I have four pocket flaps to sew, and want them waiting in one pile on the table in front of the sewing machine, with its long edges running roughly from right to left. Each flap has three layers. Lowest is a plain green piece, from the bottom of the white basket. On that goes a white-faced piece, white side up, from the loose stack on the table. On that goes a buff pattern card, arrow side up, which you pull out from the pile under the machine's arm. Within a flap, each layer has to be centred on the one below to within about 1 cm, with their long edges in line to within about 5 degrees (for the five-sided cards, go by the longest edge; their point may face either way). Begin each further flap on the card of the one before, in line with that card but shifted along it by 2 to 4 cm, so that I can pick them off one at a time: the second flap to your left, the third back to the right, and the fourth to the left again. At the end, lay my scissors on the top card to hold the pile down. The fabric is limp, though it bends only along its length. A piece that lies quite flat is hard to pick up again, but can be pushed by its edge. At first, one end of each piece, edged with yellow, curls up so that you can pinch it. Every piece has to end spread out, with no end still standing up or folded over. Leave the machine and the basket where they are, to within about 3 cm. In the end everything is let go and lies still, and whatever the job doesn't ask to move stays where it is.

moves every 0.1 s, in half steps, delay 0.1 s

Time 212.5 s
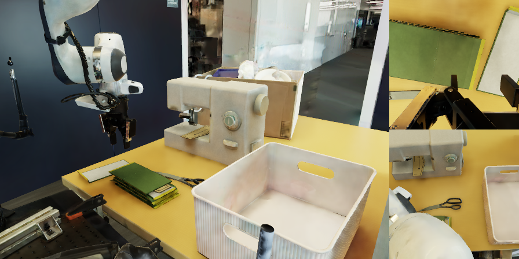C520 R436594475501600502412500548057e430458380

R450494480496442501500
R452498480496442501500
R454502482496442499500
R456506484498442500500
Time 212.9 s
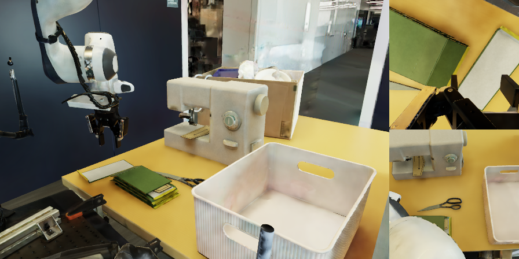C520 R428594475500600501403500522057e428457380

R455512486498440500500
R453516490498440500500
R450518496498440502500
R448520499500440502500
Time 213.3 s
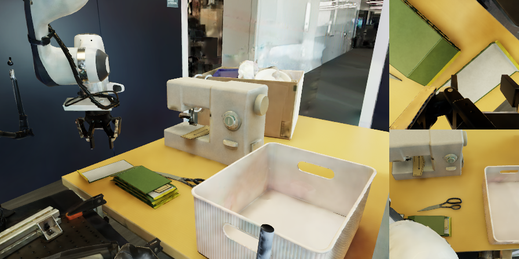C520 R422596473502600500400502494057e428458381

R445522501499440504500
R445522501499440504500
R445524503499442504500
R445522505499442504500
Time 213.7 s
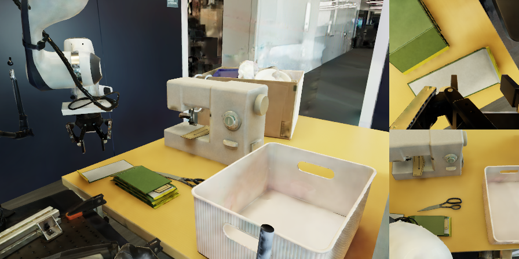C520 R415599473502600499406502466057e429459383

R443522505501440504500
R447522505501444506500
R459516505501456506500
R471520504501470506500
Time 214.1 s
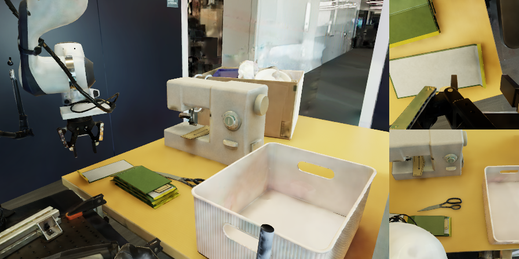C520 R408602473502600499418501443057e429461386

R481522506501478504500
R485524506501484504500
R487526506501486504500
R489526509501488504500
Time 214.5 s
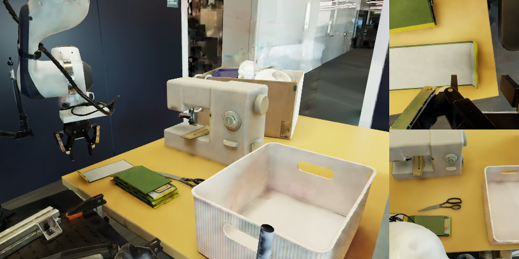C520 R405604472501600499422501437057e430463387

R491524509501488504500
R493522511502488502500
R495518511502490502500
R496512514502492502500
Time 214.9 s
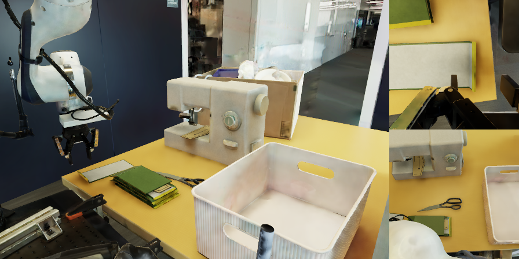C520 R404607472501600499424501435057e431465389

R496508514501492504500
R498506512501494504500
R498504512501494504500
R499504510502494502500
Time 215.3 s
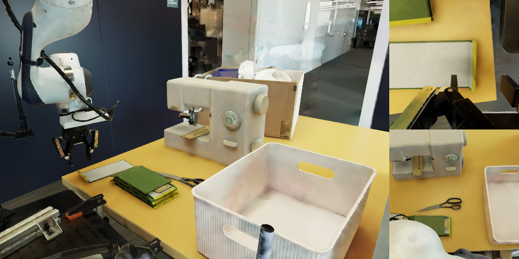C520 R404608473501600499425500434057e431465389

R499504510
R497502506
R498502504
hold
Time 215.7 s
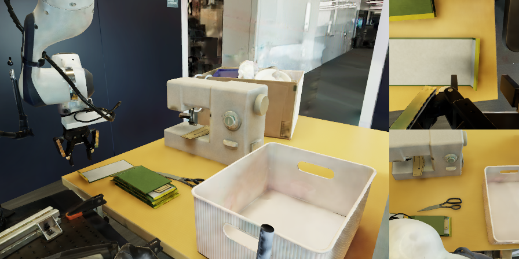C520 R404608474500600500426500432057e432466390

hold
hold
hold
R503516494500502500474
R505532491500502500474
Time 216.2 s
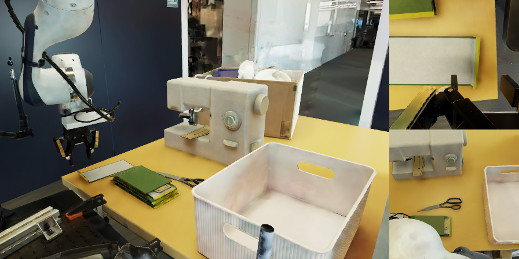C520 R404609474500600500427500432053e432467391

R503534488500502500477
R501536490500502500487
R499534492
R501530494
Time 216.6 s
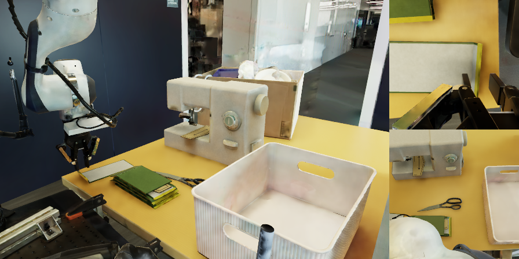C520 R405614472500600500428500431030e432468392

R501526496
R498522500500506500500
R498520502500506500500
R498520502500506500500
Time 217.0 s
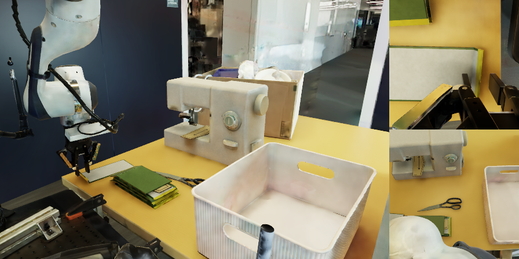C520 R405618471499600499428499431030e433471394

R498520502502506498500
R498516502502506498500
R498510502500506498500
R498504502500506498500
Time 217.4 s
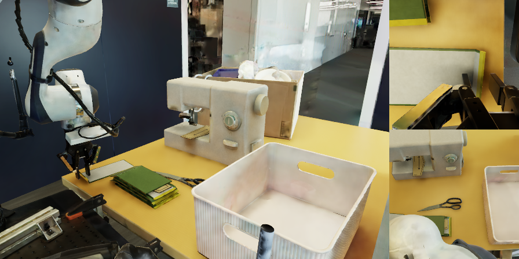C520 R405620471499600499428499431030e433472395

R498502504500506498500
R500500502500506498500
R500502500500506498500
hold
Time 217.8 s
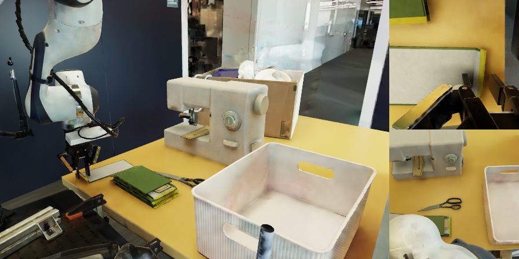C520 R405620472500600500427500432030e433472395

hold
hold
R500500498500502500470
R500500498500500500470
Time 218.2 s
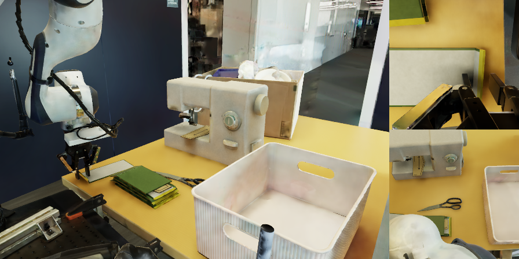C520 R405620472500600500426500433027e433473396

R500498498500500500473
R500498498500500500483
R500498498500500500493
hold
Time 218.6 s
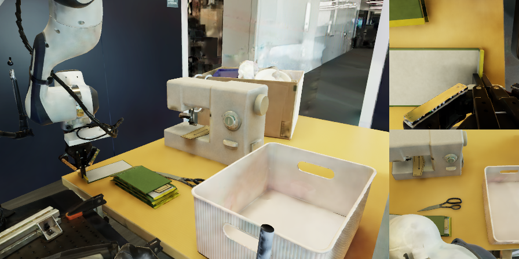C520 R405620472500600500426500433003e434473396

hold
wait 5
R506478503
R511456509
R520418517
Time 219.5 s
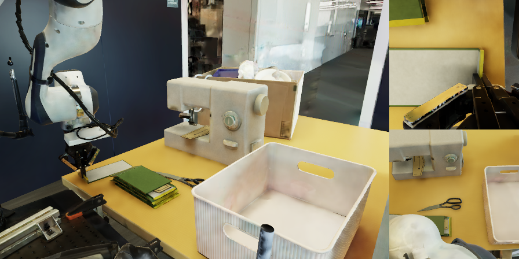C520 R405620472500600500426500433003e433471394

R529388522
R538366521
R540358519496496498496
R540352519496494498496
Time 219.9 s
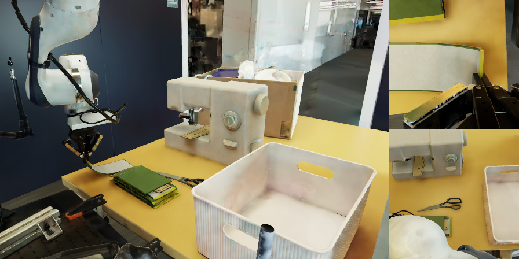C520 R409604477499600501424500435003e432465388

R538348519496494498496
R538344521496494499496
R540340521498494500496
R542342517498498500496
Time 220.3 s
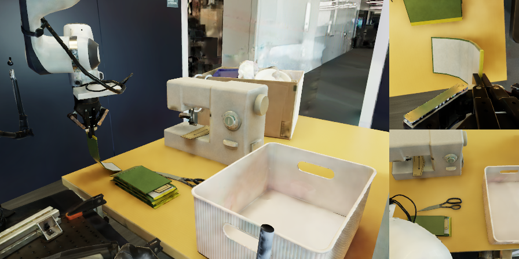C520 R415582482500600501424501435003e427457380

R544344516498500500496
R553374495498514500496
R559400477498526502496
R564438458498538502496
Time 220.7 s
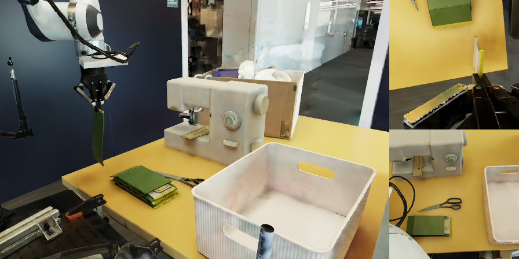C520 R422563484501600501419501441003e420451373

R565464446498544502496
R564480440498550502496
R561488435498554500496
R561490435498554500496
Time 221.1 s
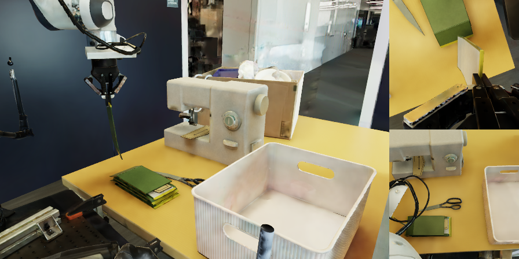C520 R433560477499600500407499462003e415447369

R560490437500556498496
R562488441501556496496
R564488444502556496496
R564490444502556496496
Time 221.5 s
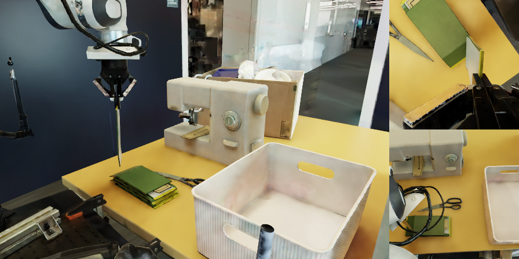C520 R442560468499600498401499490003e409445366

R563490446502556496496
R563490446502556496496
R561490447504556497496
R561492447504556499496
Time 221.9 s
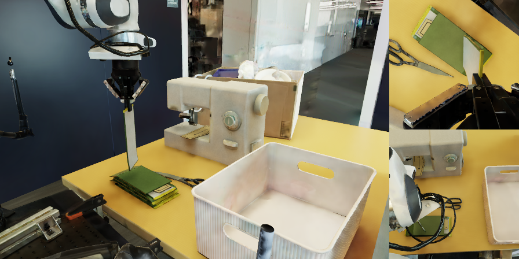C520 R453559460499600498402500518003e405443364

R559492447504556499496
R559492447504556499496
R559492449504556499496
R539492465502540498496
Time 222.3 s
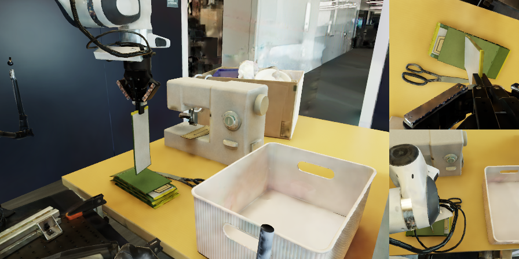C520 R463559452500600499411500546003e403443362

R534500470502536498496
R528506473504534499496
R530508474504532499496
R523506479502524500496
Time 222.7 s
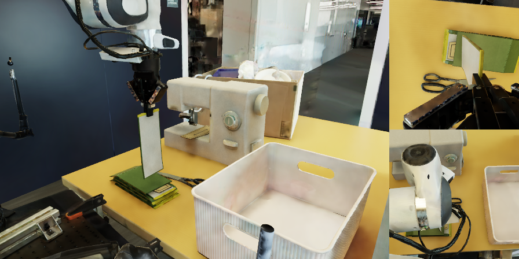C520 R469560447500600499421501561003e403443362

R514512486502516500496
R507516495502510500496
R502522498502506500496
R504524501
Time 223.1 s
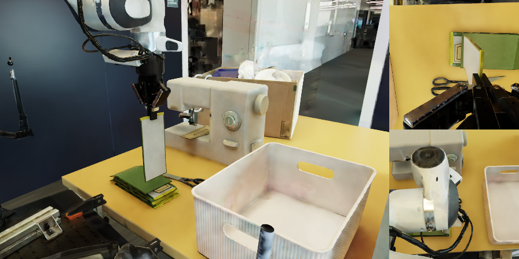C520 R470561445500600499425501567003e404443361

R506526501502502500496
R508526503
R508526503504502501496
R505520505
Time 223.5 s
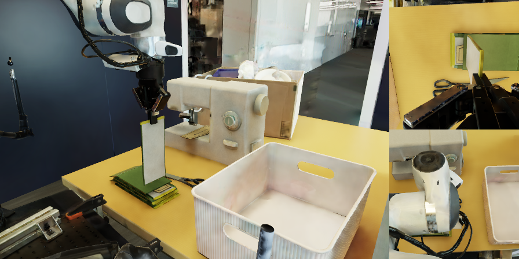C520 R471564444501600499426501568003e405443361

R503514504
R503510504
R503506504
R503506504
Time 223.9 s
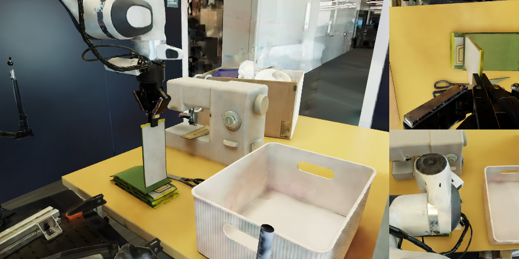C520 R471565444500600499427501568003e407443361

R503506504
R503506504
R502504502
hold
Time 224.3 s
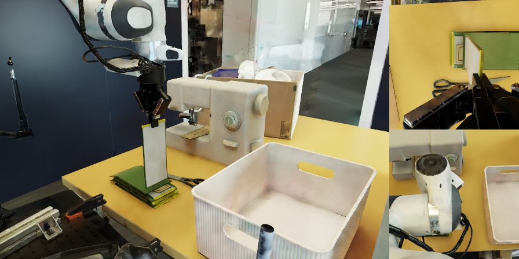C520 R471566445500600500427500568003e407443361

hold
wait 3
R500506500
R502516500
R502520502
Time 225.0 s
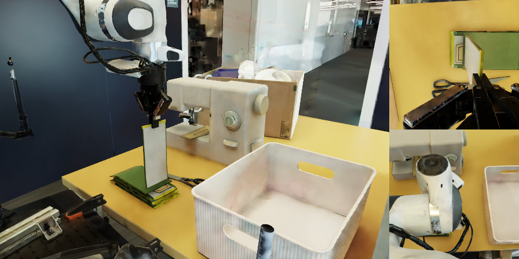C520 R472566445501600500426500568003e408443361

R498524502
R491524507
R484522512
R475522521
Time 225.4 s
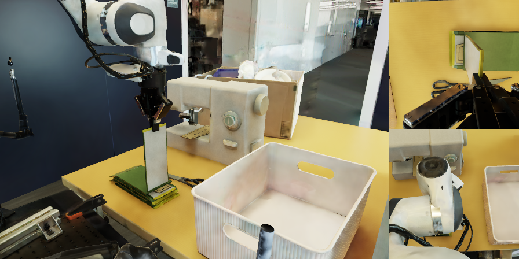C520 R472569445500600500426500567003e411444361

R466522528
R455530539
R448536546
R443548551
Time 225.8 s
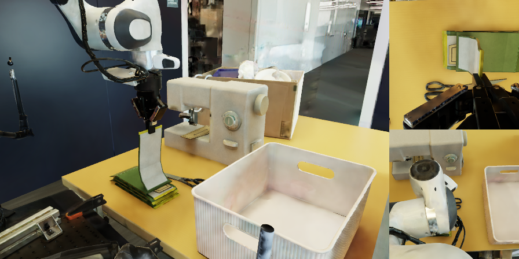C520 R466573450501600500426501567003e414445363

R441560553
R447564550
R452572548
R456576547
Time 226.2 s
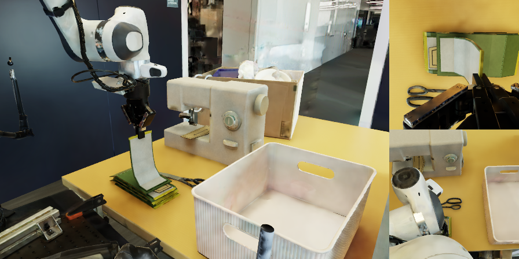C520 R457581457502600500426501567003e421448366

R460574547
R464570544
R473562539
R480552532
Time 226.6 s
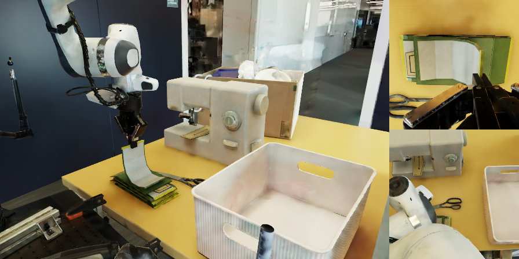C520 R451590463501600501426500567003e427453371

R489540523
R492534519
R494528517
R496524516
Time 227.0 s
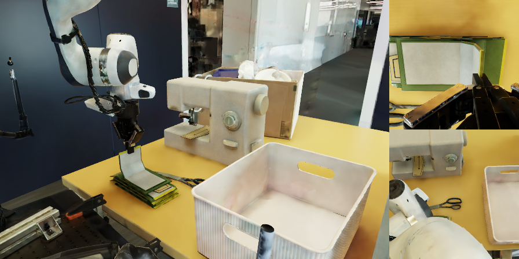C520 R448595466500600501426499567003e431456375

R496524514
R497522512
R497522510
R497524510
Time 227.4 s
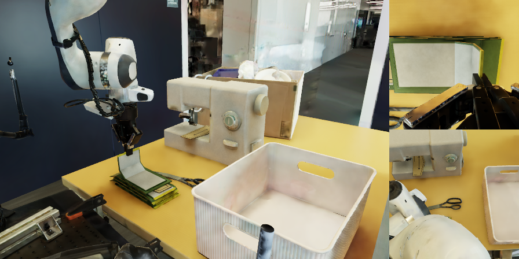C520 R446598468500600501426499567003e432458377

R501520508
R503516506
R506510503
R506508501
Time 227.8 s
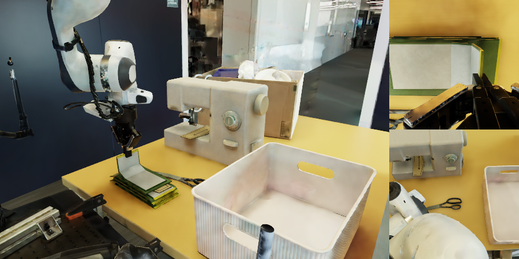C520 R446599468499600501426499567003e433459378

R506508501
R504506501
R502504500
hold
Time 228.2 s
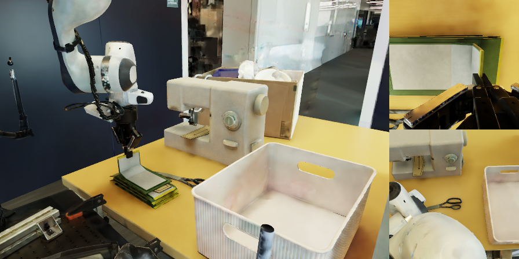C520 R446600469500600501426500568003e433459379

hold
hold
hold
R498496500498500500540
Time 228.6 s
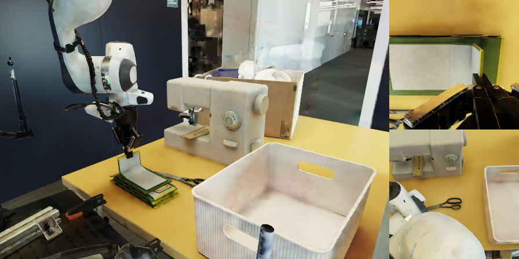C520 R446600469500600500427500568003e433460379

R496494503498500500540
R482472514498500500540
R471452523498500500540
R493448537502500498540
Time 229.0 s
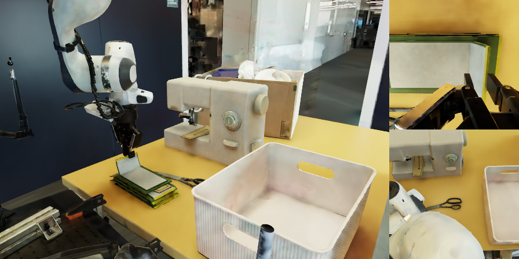C520 R445599471501600501426500567034e432460380

R522450547505500495540
R548458550507500491532
R562468552507498491523
R570476555507496489514
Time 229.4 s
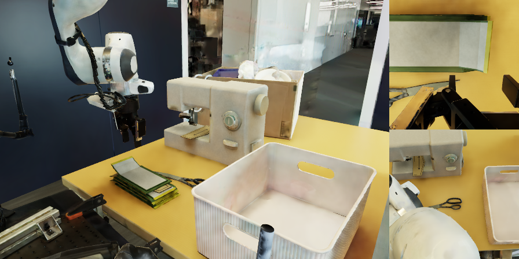C520 R450592480505600506427499568070e431460381

R569484559509494489505
R568494565509492491500
R570500569511492491500
R569504573513492492500
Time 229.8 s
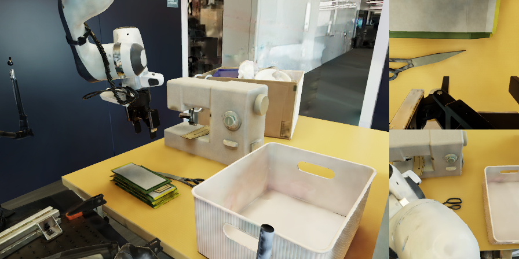C520 R461589488512599511426501567075e433462384

R571508576513492492500
R571512576513490492500
R571514578513490492500
R571514578515490492500
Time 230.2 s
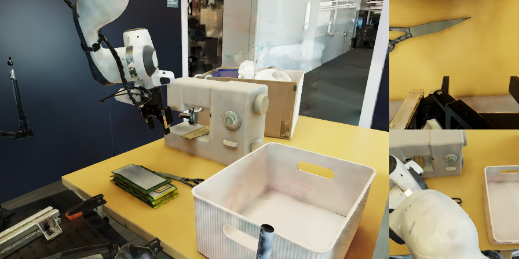C520 R472590498517597517425501566075e436468388

R567514573513490492500
R560514566511490491500
R551512557511490493500
R535508543507492495500
